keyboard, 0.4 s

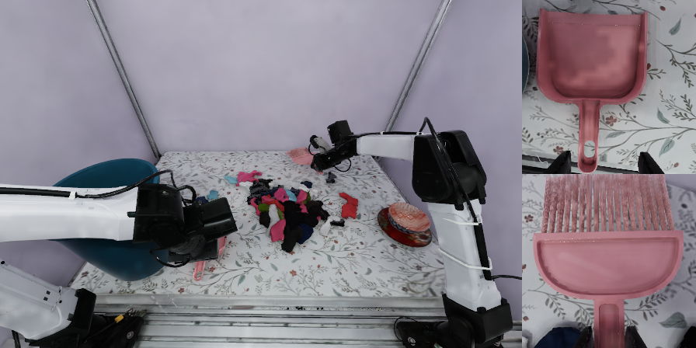R 226 498 648, -31 77 56, 89 3 45, 21. L -156 465 254, -5 93 35, 99 1 11, 47. Camera 579, -1 64 77, 100 1 0

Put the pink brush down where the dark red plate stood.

R> a59 f2 w8 i2 q2 j1 x21
